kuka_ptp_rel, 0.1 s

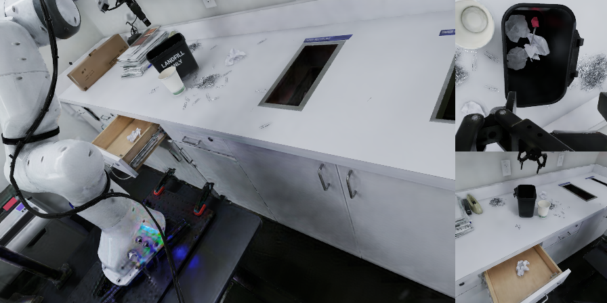R joints 20 33 18 -69 -13 113 68, 662 404 288, 19 11 -97, 51 84 20, 88. Camera -8 -664 548, 39 65 -66, 52 -74 -42

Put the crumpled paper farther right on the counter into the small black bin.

END
